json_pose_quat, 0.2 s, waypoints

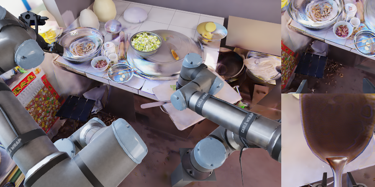R 323 -244 134, 0 0 -100, -99 -17 0, 35. L 377 372 433, 47 -1 -88, -1 -100 0, 88. Camera -193 -28 940, 57 1 -82, 0 -100 -1
{"right": {"position": [0.323, -0.244, 0.134], "rotation": [0.000, 0.765, -0.644, 0.000], "gripper": 0.035}, "left": {"position": [0.377, 0.372, 0.433], "rotation": [0.003, 0.970, -0.006, 0.245], "gripper": 0.088}}

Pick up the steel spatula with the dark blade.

{"right": {"rotation": [0.000, 0.765, -0.644, 0.001], "gripper": 0.000}, "left": {"position": [0.421, 0.329, 0.404], "rotation": [0.027, 0.963, -0.094, 0.252]}}
